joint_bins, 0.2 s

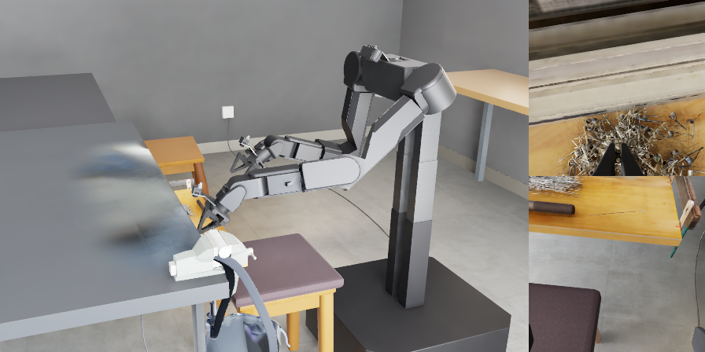R joints -6 7 0 -103 -7 3 53, 476 -230 60, 82 4 -57, 7 -100 4, 99. L joints 52 -1 -29 34 24 5 -41, 704 108 29, 66 -11 -74, -18 -98 -1, 4. Camera 1087 1681 787, -33 -88 -34, -94 35 0

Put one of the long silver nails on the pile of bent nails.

103 131 131 150 122 133 152 252 130 129 128 125 128 128 127 58
